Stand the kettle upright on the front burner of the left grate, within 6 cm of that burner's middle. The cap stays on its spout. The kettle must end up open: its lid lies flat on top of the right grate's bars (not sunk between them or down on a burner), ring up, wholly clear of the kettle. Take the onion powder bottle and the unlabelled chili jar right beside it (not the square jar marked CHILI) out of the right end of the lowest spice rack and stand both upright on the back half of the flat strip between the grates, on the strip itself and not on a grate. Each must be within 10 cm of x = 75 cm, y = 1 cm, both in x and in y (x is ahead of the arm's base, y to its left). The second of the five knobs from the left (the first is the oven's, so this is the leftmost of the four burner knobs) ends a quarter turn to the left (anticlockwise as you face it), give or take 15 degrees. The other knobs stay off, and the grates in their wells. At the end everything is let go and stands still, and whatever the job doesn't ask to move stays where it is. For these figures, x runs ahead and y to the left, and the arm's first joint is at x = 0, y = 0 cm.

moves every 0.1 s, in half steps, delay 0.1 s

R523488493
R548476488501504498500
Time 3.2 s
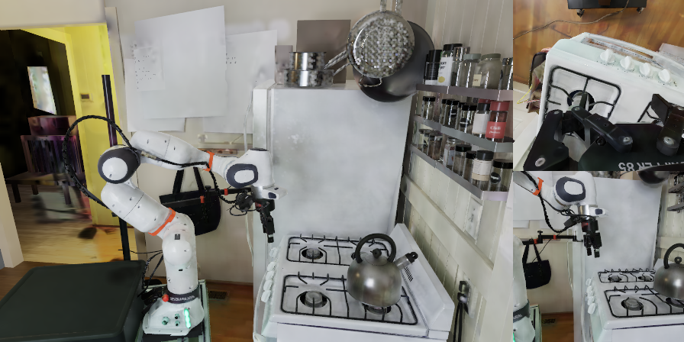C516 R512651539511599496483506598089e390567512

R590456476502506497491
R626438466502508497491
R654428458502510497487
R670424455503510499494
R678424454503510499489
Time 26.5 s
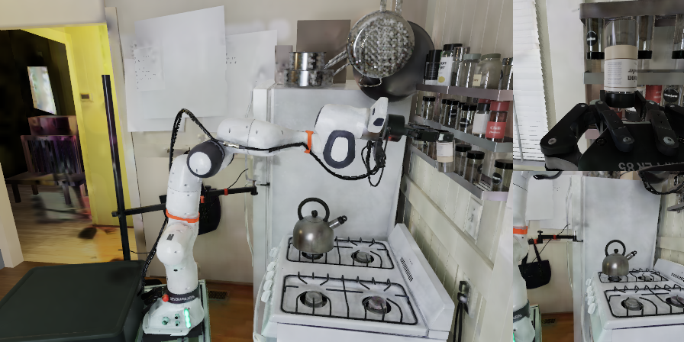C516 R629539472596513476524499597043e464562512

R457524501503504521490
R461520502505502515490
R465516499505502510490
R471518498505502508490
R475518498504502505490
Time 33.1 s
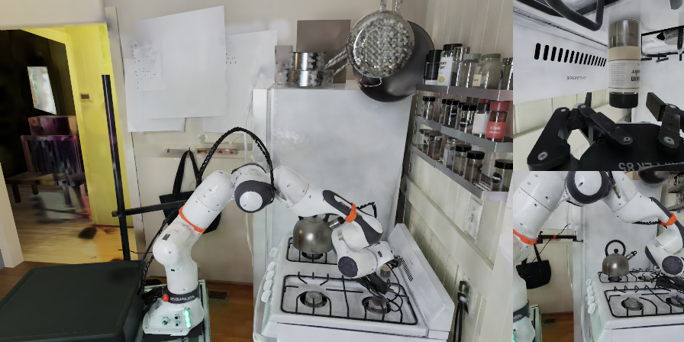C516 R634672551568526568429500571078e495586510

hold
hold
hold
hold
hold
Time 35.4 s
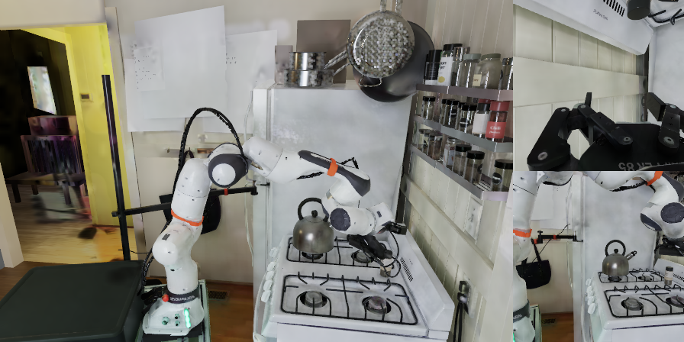C516 R630631536576533555441501581078e474567513

R477362450492524516500
R485366441496530514500
R493364436497532512500
R500368429499536509493
R506372423500538507493
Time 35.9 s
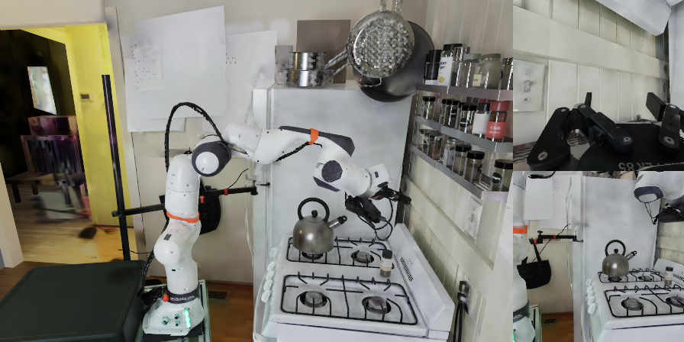C516 R627601525583540539457501590077e462561516

R510382421500540504491
R512390420501540503500
R517398421501540503494
R519406420503540502500
R526408413503540499494
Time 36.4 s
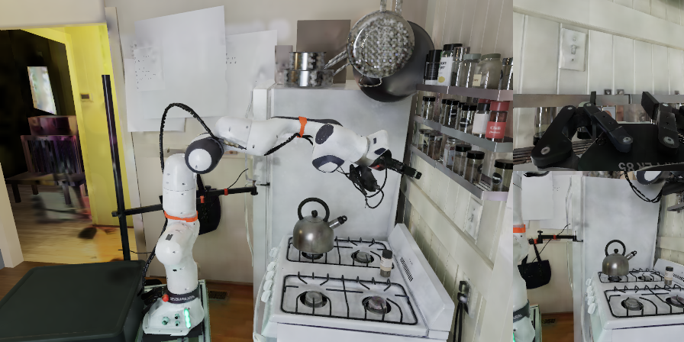C516 R628574510590540515482502598066e458560516

R535410404504542498500
R548420393501540494500
R563432388501538491500
R570458400499532490500
R570476414498526492500
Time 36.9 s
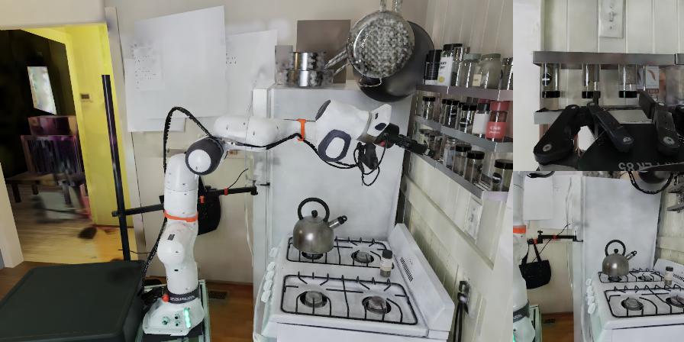C516 R631553492594534493507500600061e461561515

R559496447498516496500
R547510470497510501500
R533516485496504502500
R524518489
R519520488
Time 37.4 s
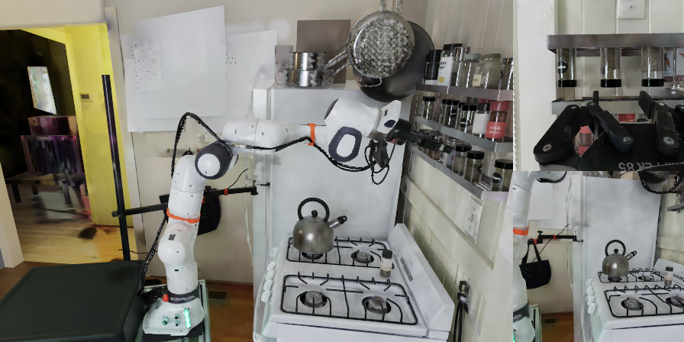C516 R637549485594530486515499599061e469564514

R516522489497504505500
R516522489497502505500
R513518491
R505510496
hold
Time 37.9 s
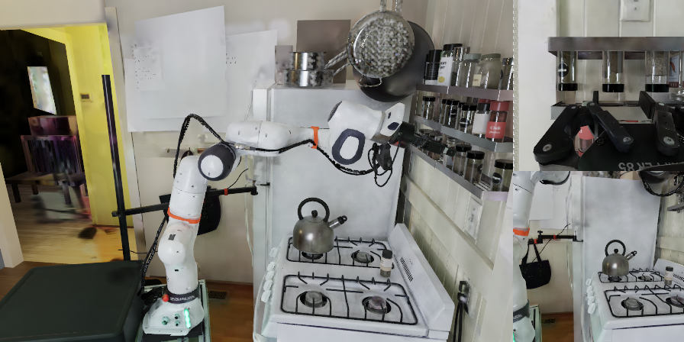C516 R640552483594530484516501599061e471565514

R495498497
R494498499
R494500499
R496502500
R496504502
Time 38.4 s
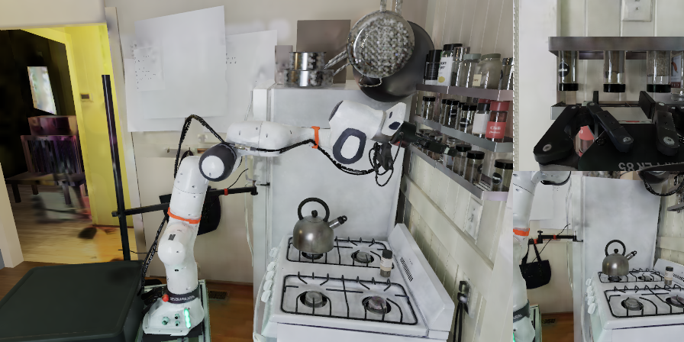C516 R640551483594531484516501599061e472566513

R496502502
R495502504
R495502504
R495502504
R521508501
R543516499
R568518493
R590516488
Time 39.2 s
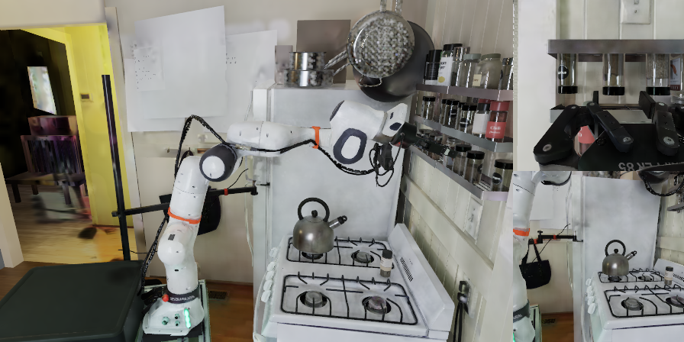C516 R641553483593532485516501599061e473567513

R597510485
R598502486
R585496489501500494500
R571490493503500492500
R550490499504500493500
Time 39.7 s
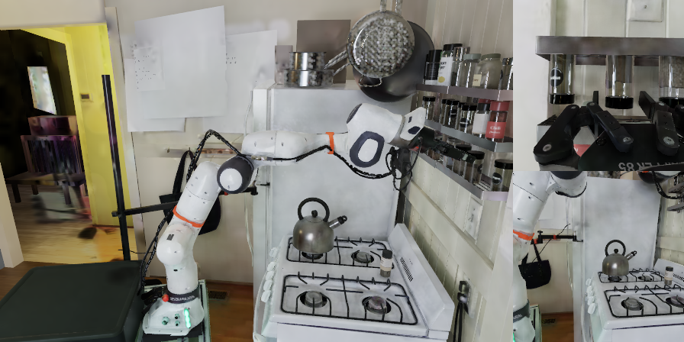C516 R653556481593534483517503599061e486576511

R537490502504498493500
R525490506504498493500
R517492506503498495500
R515496507
R515498507
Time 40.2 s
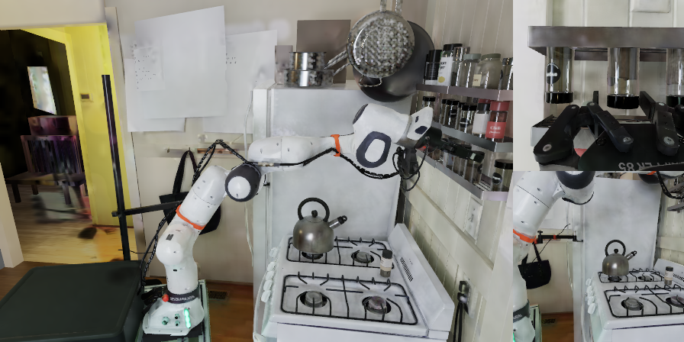C516 R656555480593532483517502599061e492582510

R513500506502498497460
R510500504502498497460
R504500500501500498460
R501498498498500499460
R498496499498500499460
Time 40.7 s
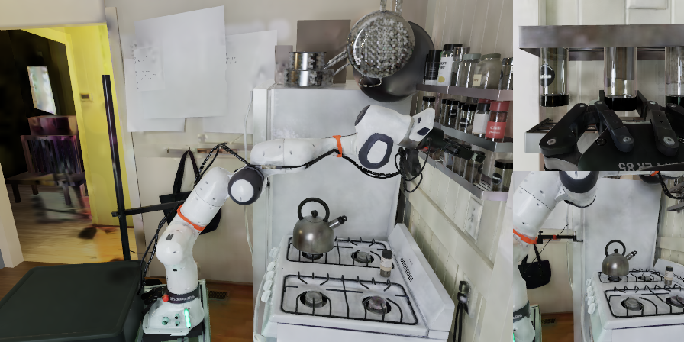C516 R658555481594532485516500599044e494584510

R498496499498500499460
R497496501498500499460
R497496501
R497496501
R497496501
R497496501
R490490501498502492490
R485482502496502483490
R477488502496504476490
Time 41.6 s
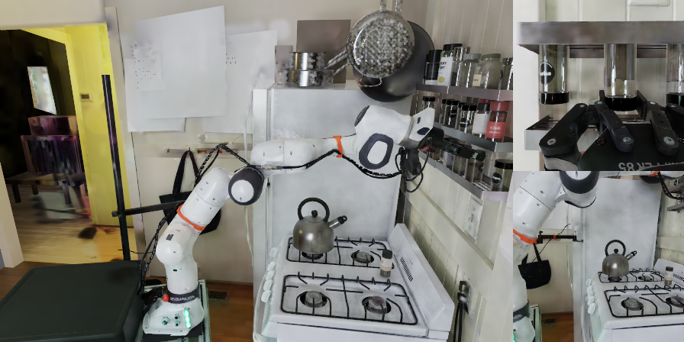C516 R659554481595529484516500599044e493584510

R471496505497504475490
R465504506497504475490
R460508508497506475490
R456508506499504476490
R455510507499504476490
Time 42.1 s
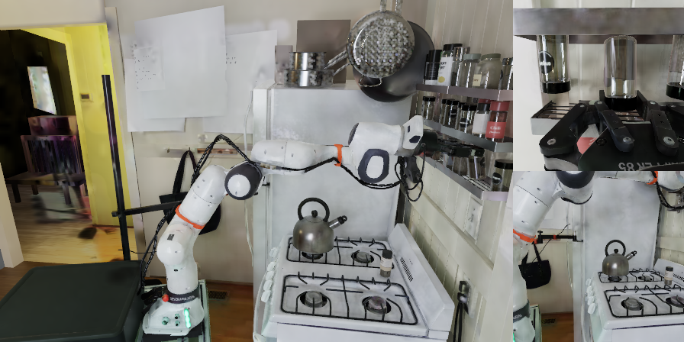C516 R657551481598509482518501598044e491581512

R454510506500502474490
R455508507500500474490
R454506509502500475490
R457504513500498477490
R457488516502498485490
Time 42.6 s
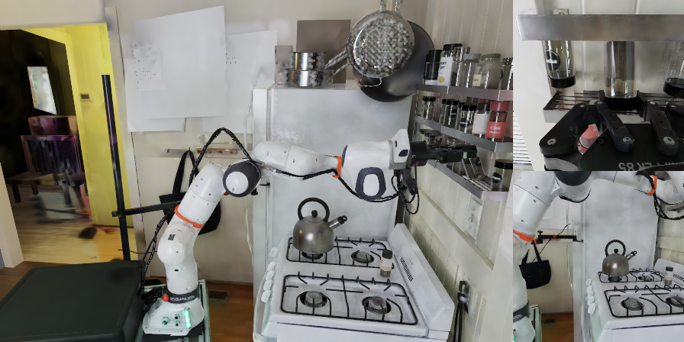C516 R652551480597489480521500598044e489579513

R457476516503496492490
R452464517
R445458520503496502490
R430466522506496513490
R421478524507496523490
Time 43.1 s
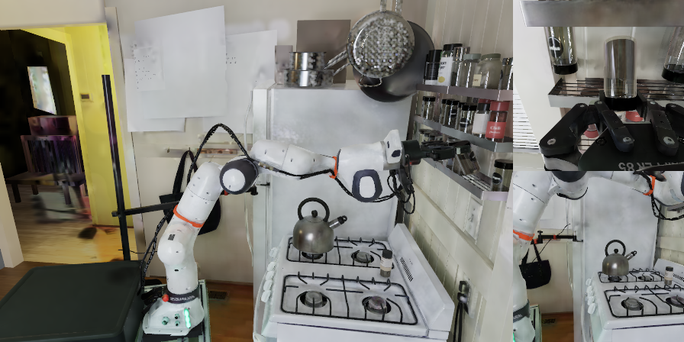C516 R646546481596483480521499598044e485576513

R431498523506496525490
R433512520505496536490
R438524516507496545490
R449528513508496540490
R449524513507496538490
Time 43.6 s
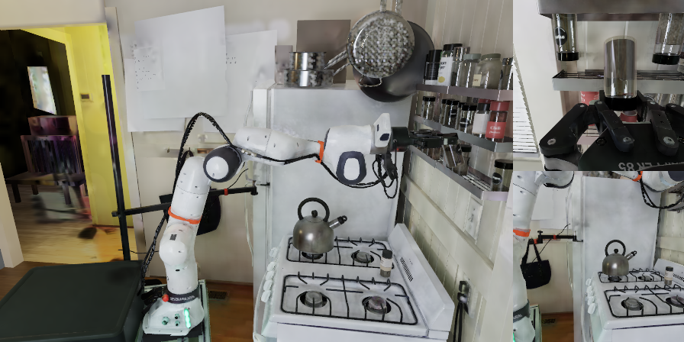C516 R638542483598498481519500598044e473567515

R455524512508496533490
R459526509506496532490
R460524511505496529490
R469522509504496524490
R469520509502496523490
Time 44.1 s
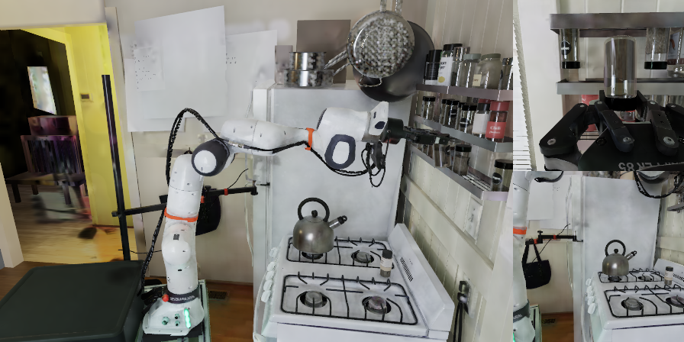C516 R633543484597515483518500598044e465562516

R469520509501498524490
R470518510502498523490
R473512509503498518490
R480508506504500512490
R485508505503500507490
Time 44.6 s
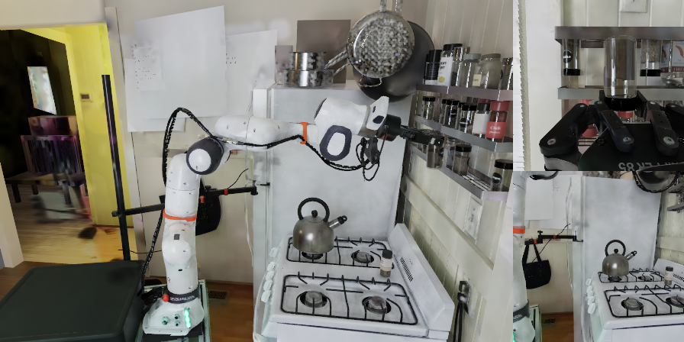C516 R630545485596525484516501599044e462561515

R488510504
R491510504
R491510504
R491506504
R492504502
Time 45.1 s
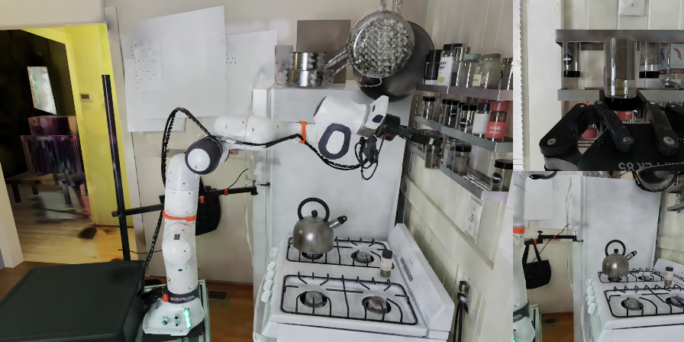C516 R629545485595527484516501599044e461561515

R493502500
R496502500
hold
hold
hold
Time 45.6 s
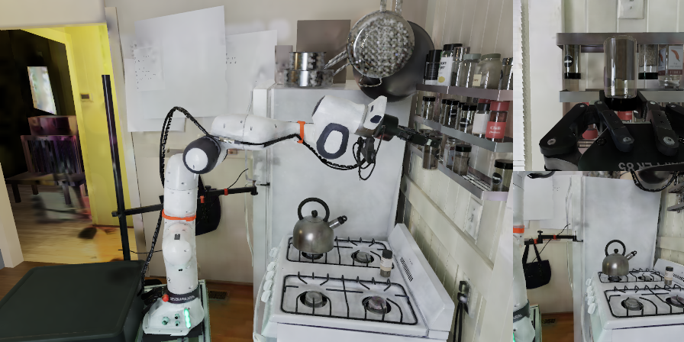C516 R628546485595528484516500599044e459560515

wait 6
R504510519499492506490
R504524538500482512490
R504550573500466523490
R502564598500454531490
R493580616498442529490
R486588624497436524490
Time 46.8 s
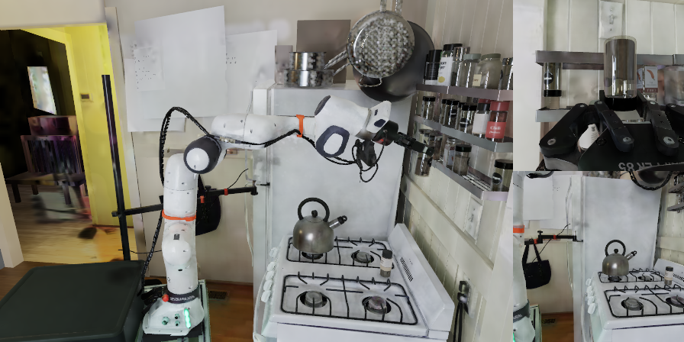C516 R628555496592540499501500600044e459560516

R477602620497434517490
R467612616496432510490
R459622611497434505490
R452626609497436501490
R453628605499440497490
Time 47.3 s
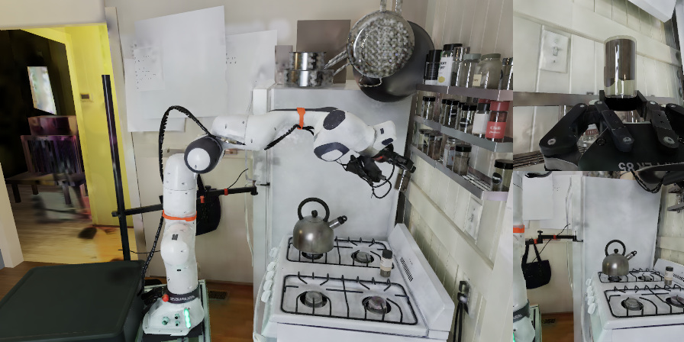C516 R625576519579550534460500592044e458560516

R455630602501444494490
R460634593504452493490
R470638585506458490490
R483644576509466489490
R493648571510474488490
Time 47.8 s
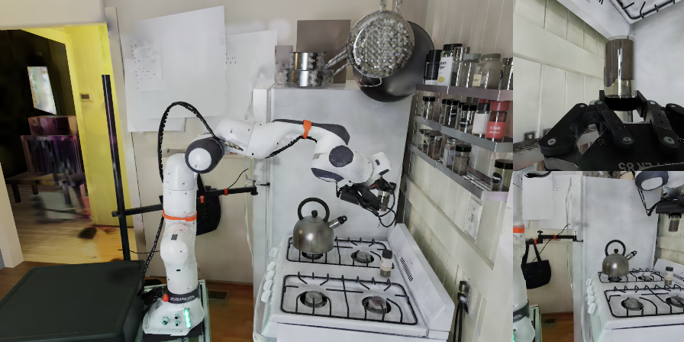C516 R617602539564549559432499574044e459560517

R503654563511480486490
R508654559512484484490
R511652547511486486490
R513650536511490486490
R516644520509494489490
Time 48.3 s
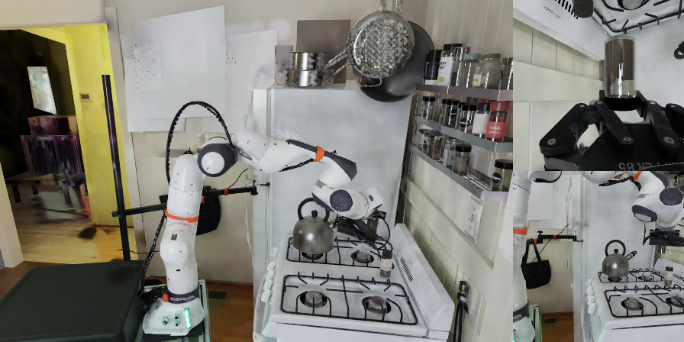C516 R615632553557542570423499564044e468564519

R516640508508496491490
R517634499505500492490
R518632495505502492490
R517622492504502493490
R515614491504502493490
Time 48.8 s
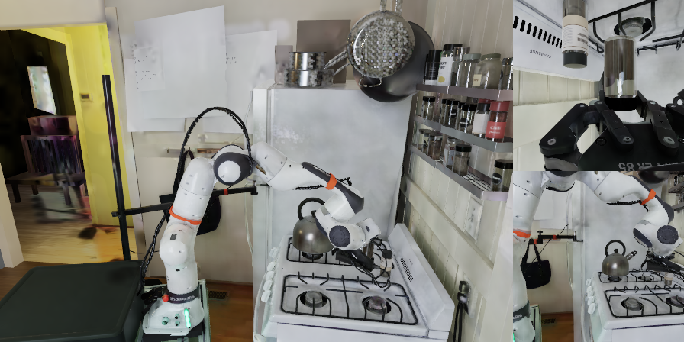C516 R615659556556539573421499561044e479570519

R516584489504502493490
R521560489504504493490
R524538489504504493490
R525526490504504493490
R525514490504504493490
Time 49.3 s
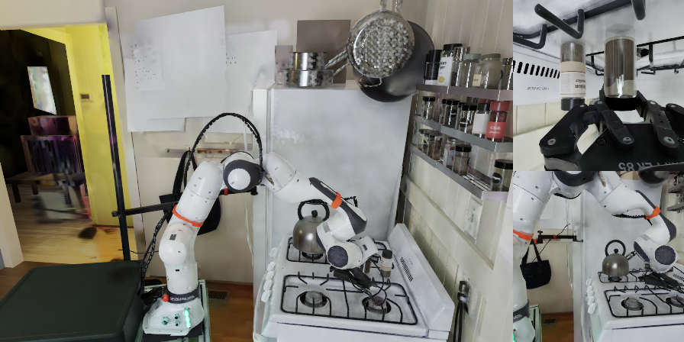C516 R613675556555539574420499560044e486576519

R525506490506504494490
R525500490506506494490
R525498490504506493490
R524500489504506493534
R522500491504504493534
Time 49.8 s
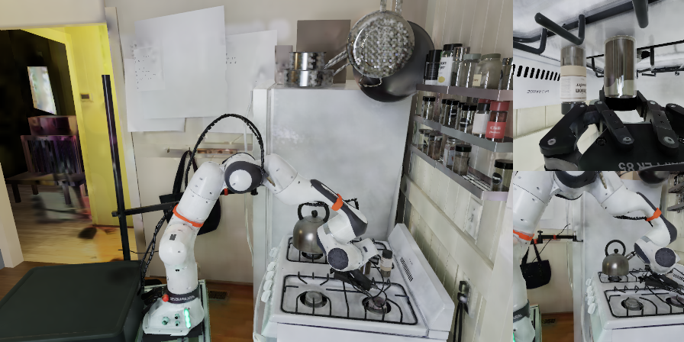C516 R614676556555539574420499560044e487577519

R518502490503504495534
R513506491501502498526
R507508497500502500517
R502506501500500500508
R498504503
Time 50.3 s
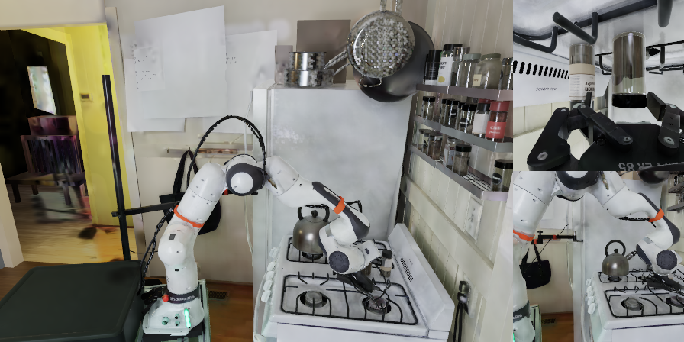C516 R617676555558536573422500562078e488578517

hold
hold
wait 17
R483478485
R469458466
R435426464499488502495
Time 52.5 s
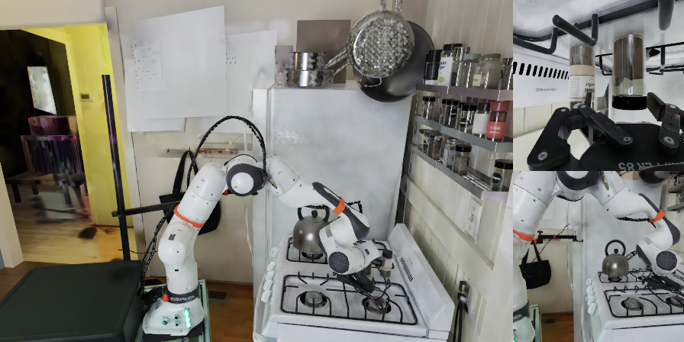C516 R617676554558536573422501562078e488577517

R403402467498478503495
R371394502497460505485
R352396537496446507489
R341406568493436507482
R342418583492434509490
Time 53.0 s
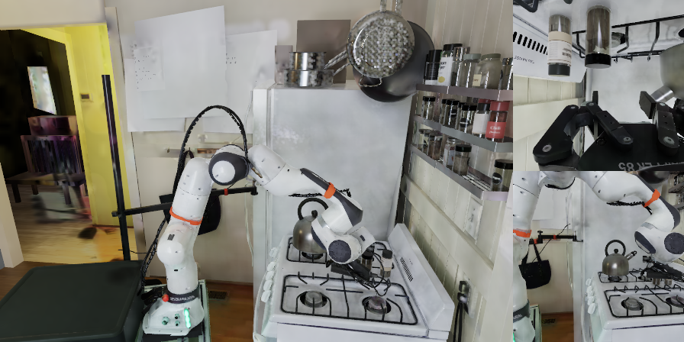C516 R600659553541537583410503544061e476568515

R355434595490442508486
R369446604490450508494
R388464618491464506493
R401476627494474506500
R423488612494486506500
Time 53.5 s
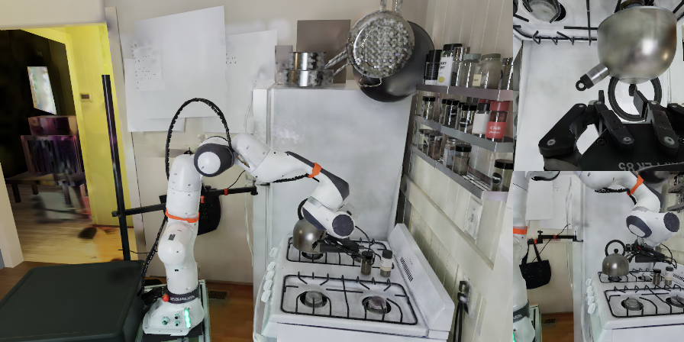C516 R575647572510540591401502510045e464562517

R443498591495494504500
R473502551493502503500
R493502522494506501500
R507500504496508502500
R513498499496508502500
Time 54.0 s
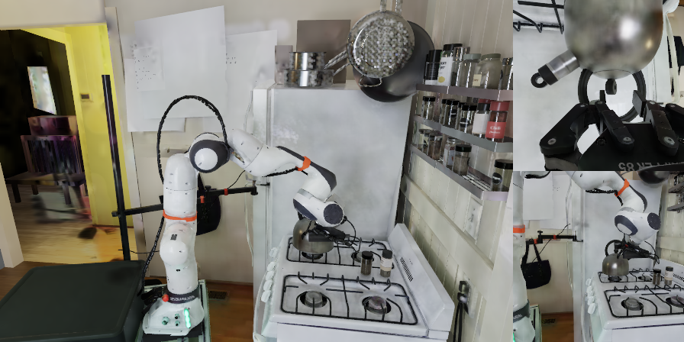C516 R565646587502541591400501502044e459560520

R514498497497508501500
R514498497497508501500
R512498500497506501500
R506498501
hold
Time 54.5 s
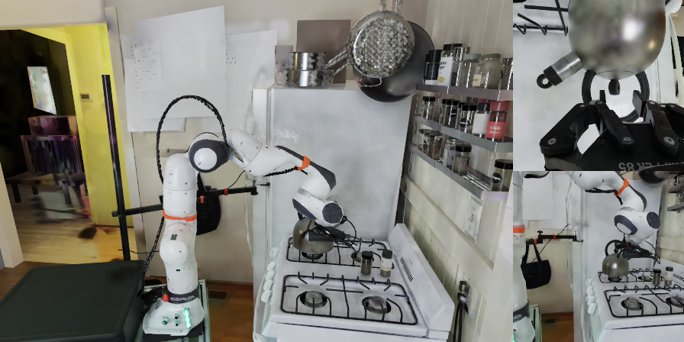C516 R566646586505542590400500505044e458560520

hold
hold
hold
hold
hold
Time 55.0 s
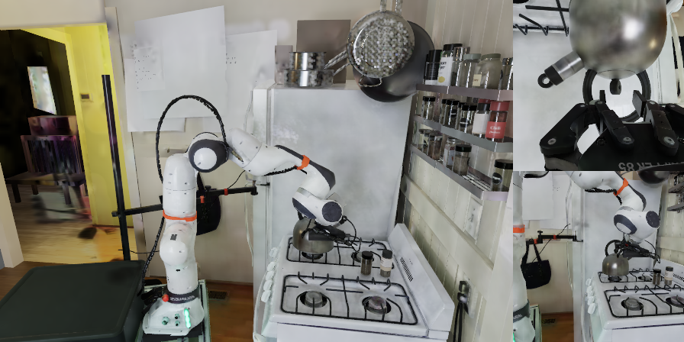C516 R566646587505543590400500506044e458560520

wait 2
R497512524
R494522543
R496526566
R500528575
R505522560
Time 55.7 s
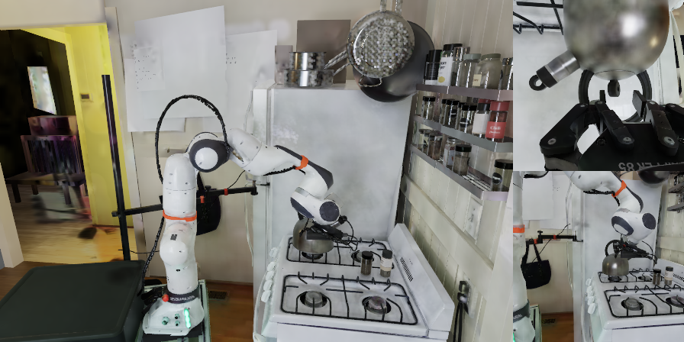C516 R565647592505543590400500506044e458560521

R509520553
R513516543
R518514539
R519512538
R520510536
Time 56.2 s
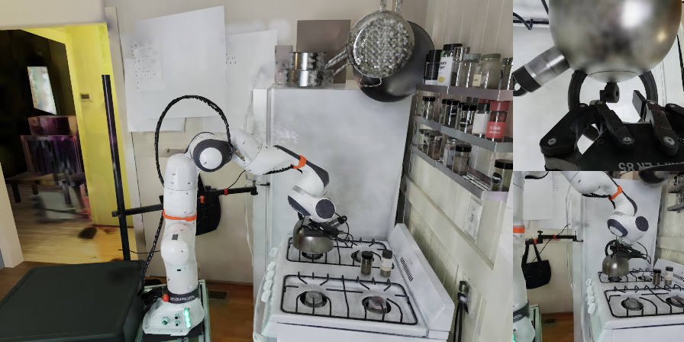C516 R564649601505543590400499506044e459560523

R520508529
R519508522
R521508516
R520508513
R520508513
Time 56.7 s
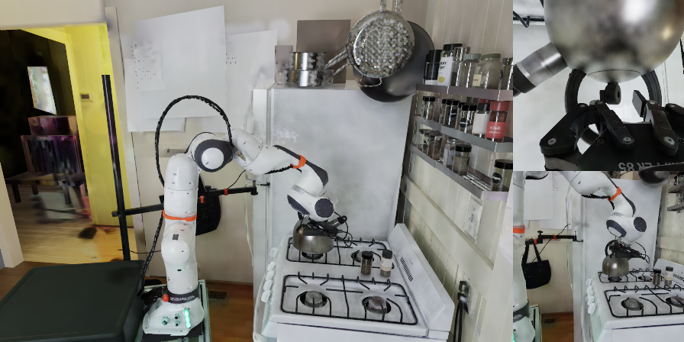C516 R564650603505543590400500506044e460560524

R517508511501498498460
R513506506501498498460
R508504503501500498460
R504500498501500498469
R500498496500500500473
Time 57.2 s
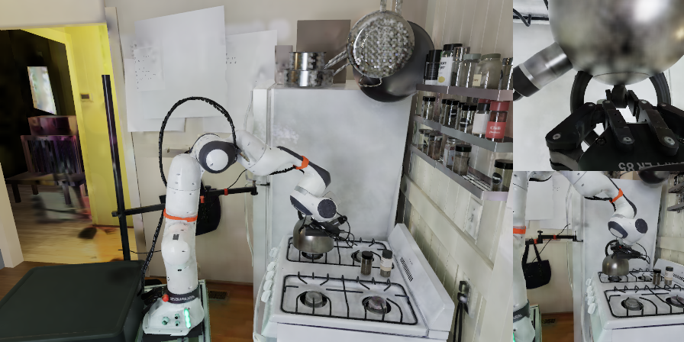C516 R566651605505542590400500506027e463562524

R498498496500500500473
R498498496500500500473
R498498496
R498498496
R498498496
R498498496
R497484498
R497470498
R497472498
R497472498
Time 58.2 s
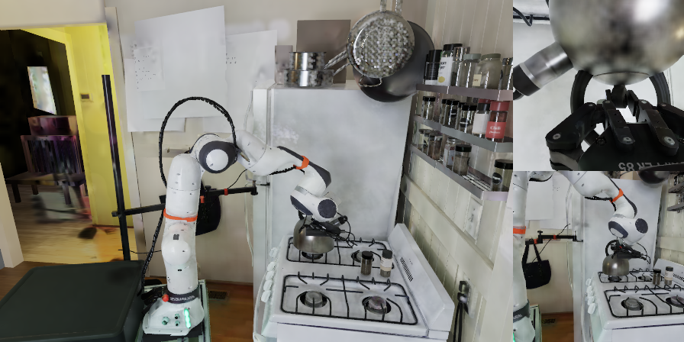C516 R567650605505542590400500506027e463562524

R494478499
R488482500
R486486503
R486486503
R486488503
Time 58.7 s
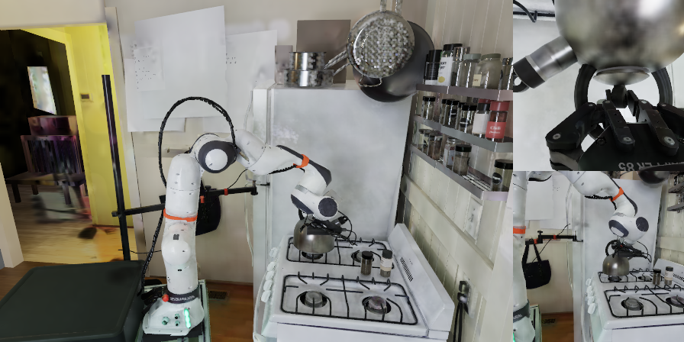C516 R568648605506542590400501507027e462561524

R486492500
R488496500
R491502499
R492504497
R494506499
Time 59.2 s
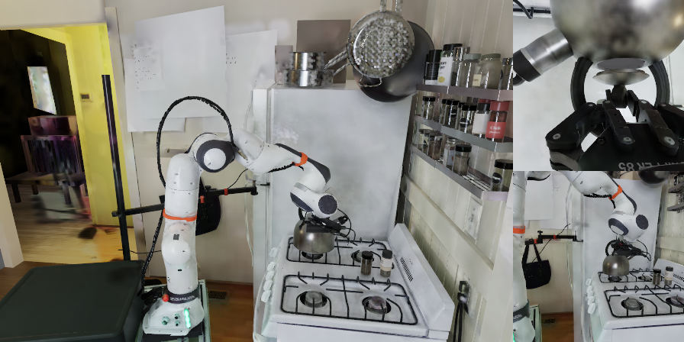C516 R567646605505542590400500506027e461561524

R497504498
hold
hold
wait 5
R498500473
R497500448
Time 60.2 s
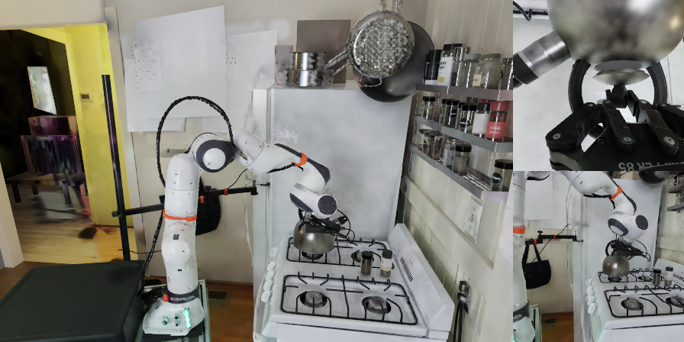C516 R566647605505543590400499506027e460561524

R494498409
R494494378
R493498356
R493502349502502497490
R494516348502506497490
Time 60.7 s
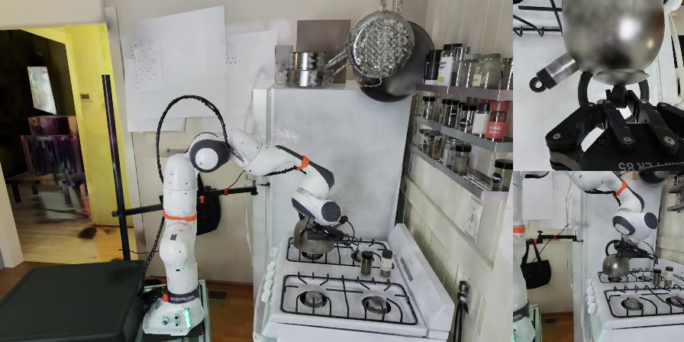C516 R566647586505543590400498506027e458560520

R495528350500510496490
R499544351500514496490
R501552352500514496490
R504556351502516497490
R506560351502516497490
